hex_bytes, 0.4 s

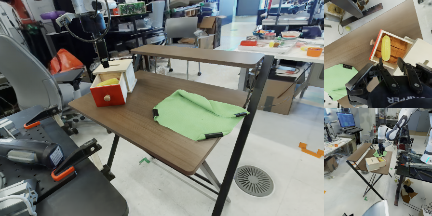R -235 181 651, 0 100 0, -41 0 91, 44. Camera 342, -5 52 85, 99 10 0

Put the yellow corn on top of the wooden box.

7D081497A8008008007FB
